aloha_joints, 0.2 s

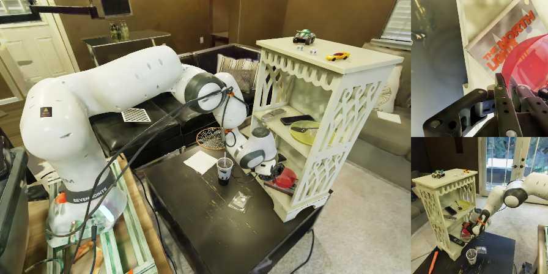R joints 0 76 -6 -83 9 180 95, 716 -79 147, 35 -9 -93, 90 -24 36, 4. Camera 83 -496 912, 41 70 -59, 86 -51 -2
[-0.002, 1.324, -0.103, -1.443, 0.162, 3.145, 1.663, 0.04]

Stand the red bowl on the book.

[-0.007, 1.357, -0.103, -1.380, 0.151, 3.127, 1.649, 0.00]
